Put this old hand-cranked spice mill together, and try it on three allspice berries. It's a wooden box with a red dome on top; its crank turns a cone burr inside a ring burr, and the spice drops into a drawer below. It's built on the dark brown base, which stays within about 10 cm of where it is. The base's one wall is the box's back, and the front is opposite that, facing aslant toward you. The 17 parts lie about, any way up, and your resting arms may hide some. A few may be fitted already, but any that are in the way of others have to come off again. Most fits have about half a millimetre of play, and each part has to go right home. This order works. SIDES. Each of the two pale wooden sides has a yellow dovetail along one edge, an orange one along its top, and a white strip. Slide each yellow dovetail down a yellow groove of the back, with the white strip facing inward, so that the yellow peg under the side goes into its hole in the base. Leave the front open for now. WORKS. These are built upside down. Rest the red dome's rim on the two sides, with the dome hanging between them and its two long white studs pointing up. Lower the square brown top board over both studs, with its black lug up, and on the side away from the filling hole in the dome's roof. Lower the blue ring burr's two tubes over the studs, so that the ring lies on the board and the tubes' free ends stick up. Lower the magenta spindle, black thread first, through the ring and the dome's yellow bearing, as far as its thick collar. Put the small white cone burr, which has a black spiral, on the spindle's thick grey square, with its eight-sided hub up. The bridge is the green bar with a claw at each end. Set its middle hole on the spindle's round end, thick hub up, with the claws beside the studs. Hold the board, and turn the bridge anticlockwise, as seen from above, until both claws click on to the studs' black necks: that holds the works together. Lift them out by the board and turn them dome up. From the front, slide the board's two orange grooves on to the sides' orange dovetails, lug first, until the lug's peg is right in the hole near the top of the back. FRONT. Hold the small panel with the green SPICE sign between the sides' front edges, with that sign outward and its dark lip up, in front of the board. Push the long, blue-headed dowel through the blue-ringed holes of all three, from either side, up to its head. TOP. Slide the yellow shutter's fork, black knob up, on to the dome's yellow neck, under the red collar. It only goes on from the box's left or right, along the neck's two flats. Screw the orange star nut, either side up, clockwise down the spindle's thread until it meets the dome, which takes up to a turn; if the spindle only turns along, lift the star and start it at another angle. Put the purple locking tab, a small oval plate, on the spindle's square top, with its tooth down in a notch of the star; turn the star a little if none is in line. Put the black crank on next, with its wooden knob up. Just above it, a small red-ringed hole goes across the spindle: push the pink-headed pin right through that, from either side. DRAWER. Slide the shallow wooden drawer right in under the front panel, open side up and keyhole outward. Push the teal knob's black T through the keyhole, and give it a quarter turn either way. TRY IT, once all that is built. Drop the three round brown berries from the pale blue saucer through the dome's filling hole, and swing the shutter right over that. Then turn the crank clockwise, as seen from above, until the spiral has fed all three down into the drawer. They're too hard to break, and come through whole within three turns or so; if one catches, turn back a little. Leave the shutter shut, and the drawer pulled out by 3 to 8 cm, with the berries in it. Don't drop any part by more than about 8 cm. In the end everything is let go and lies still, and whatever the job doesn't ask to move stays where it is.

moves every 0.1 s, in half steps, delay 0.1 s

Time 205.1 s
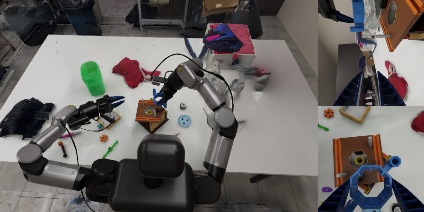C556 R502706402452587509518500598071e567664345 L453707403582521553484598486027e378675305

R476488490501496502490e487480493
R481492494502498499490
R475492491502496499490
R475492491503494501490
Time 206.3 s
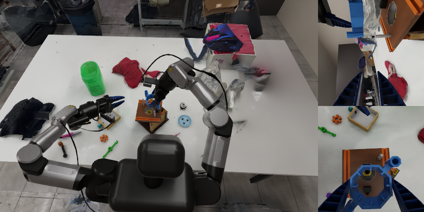C556 R492705398451587506512500599071e561661344 L453707403582521553484598486027e378675305

R488496495
R487498493501496502490e495488496
R487498493e495488496
R495500498
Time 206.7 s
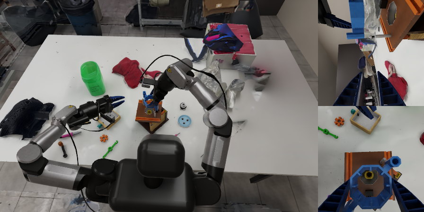C556 R490705397450587505510500599071e560660344 L453707403582521553484598486027e378675305

R492500498
R491500496
R491500496
R492502498500498500490
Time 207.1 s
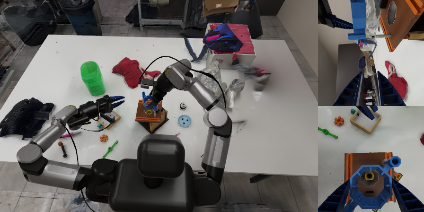C556 R488706397451587505510500599071e560660344 L453707403582521553484598486027e378675305

R492502498
R491502496
R495500498
hold
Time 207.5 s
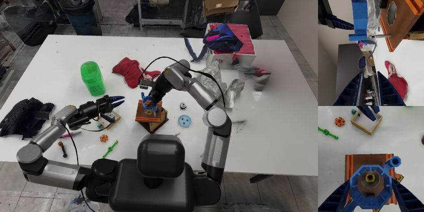C556 R487706396451587505510500600071e560660344 L453707403582521553484598486027e378675305

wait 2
R497500499
hold
R499504498
R500508500
R502510499
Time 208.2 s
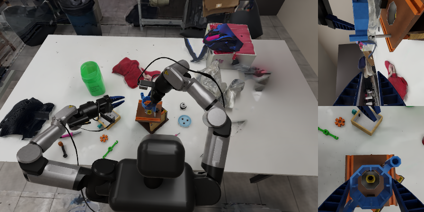C556 R487707396451587505509500600071e560660344 L453707403582521553484598486027e378675305

R503510501
R501506502
R501506502
R500506500
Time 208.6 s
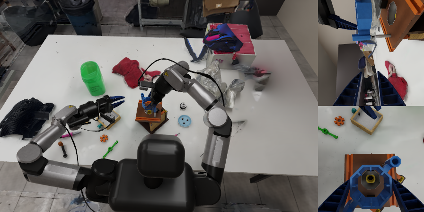C556 R487708396451587505509500600071e560661344 L453707403582521553484598486027e378675305

R500510500
R503510501
R502506499
R500506500
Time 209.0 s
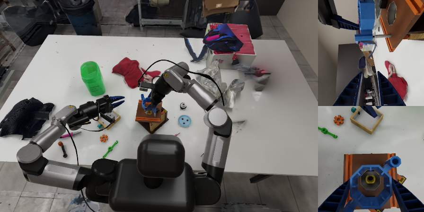C556 R487710396451587505509500600071e561661345 L453707403582521553484598486027e378675305

R500508500
R502510499
R502508499
R501506502
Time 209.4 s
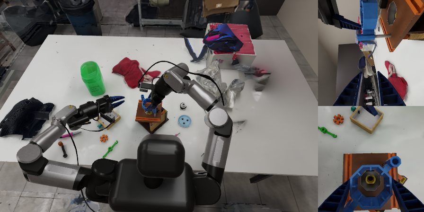C556 R487712396451587505509500600071e562662345 L453707403582521553484598486027e378675305

R501506502
R500508500
R500510500
R502510499
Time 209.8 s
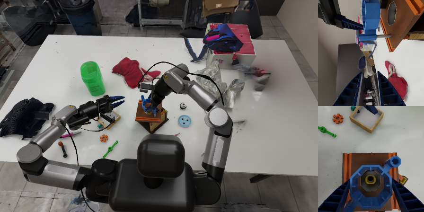C556 R487713396451587505509500600071e562662345 L453707403582521553484598486027e378675305

R503506501
R501506502
R500508500
R500510500
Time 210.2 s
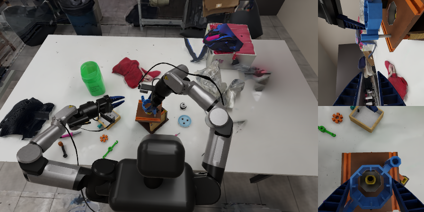C556 R487714396451587505509500600071e563663345 L453707403582521553484598486027e378675305

R502510499
R502506499
R503506501
R501508502
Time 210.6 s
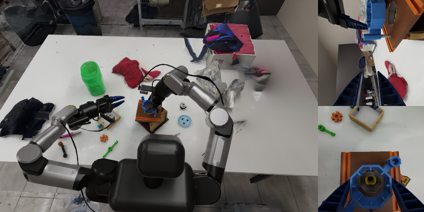C556 R487716396451587505509500600071e563663345 L453707403582521553484598486027e378675305

R500510500
R500510500
R502506499
R502506499
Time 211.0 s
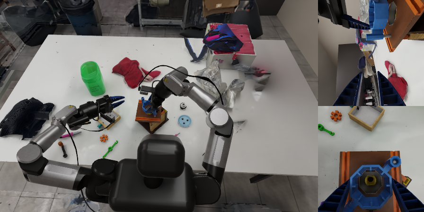C556 R487718396451587505509500600071e564664345 L453707403582521553484598486027e378675305

R501508502
R501510502
R500510500
R502506499
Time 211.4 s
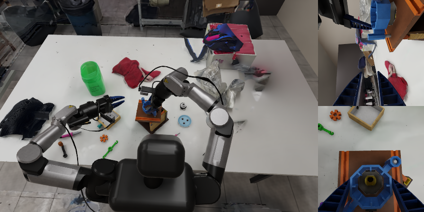C556 R487719396450587505509500600071e564665346 L453707403582521553484598486027e378675305

R502506499
R500508500
R500510500
R502510499
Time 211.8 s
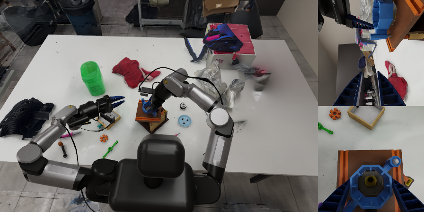C556 R487721396451587505509500600071e565665346 L453707403582521553484598486027e378675305

R502506499
R501506502
R501508502
R500510500
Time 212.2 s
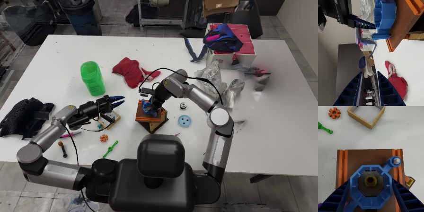C556 R487722396450587505509500600071e565666346 L453707403582521553484598486027e378675305

R502510499
R502506499
hold
hold
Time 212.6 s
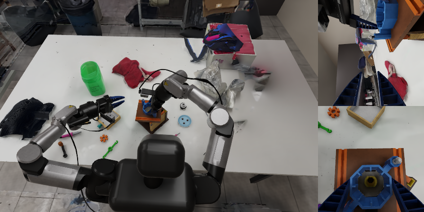C556 R487723396450587505509499600071e565666346 L453707403582521553484598486027e378675305

hold
hold
R500502500500498500514
R500502500500498500510
R500500500500500500508
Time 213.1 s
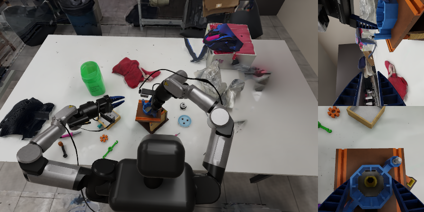C556 R487723396450587505509499600076e566666346 L453707403582521553484598486027e378675305

hold
hold
hold
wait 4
R504492500 L489500497494498506521
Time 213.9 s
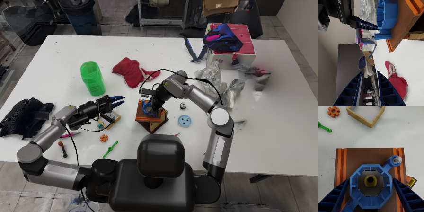C556 R487723396451587505509500600080e566666346 L453707403582521553484598486027e378675304

R509486500 L477500492488494511521
R511482499 L471496493490490515512
R508480498 L476496493492492511500
R508478498 L476496493492492511500
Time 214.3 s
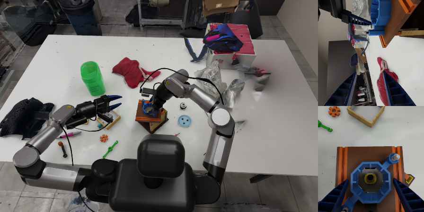C556 R489721396451587505509499600080e566665345 L448708402577531555478595477047e378672301

R511474499 L476500493489492513500
R513472500 L473498492490492515500
R512476501 L477500492492494511500
R506486499 L477500492490492512500e497504486
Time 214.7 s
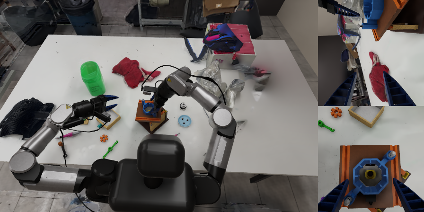C556 R491717396451587505509499600080e567664345 L443708401571541557473591469047e378670297

R502494499 L476504490487490514500e495508487
L477496492491492514500
L483498493494494510500
L480502492492494511500
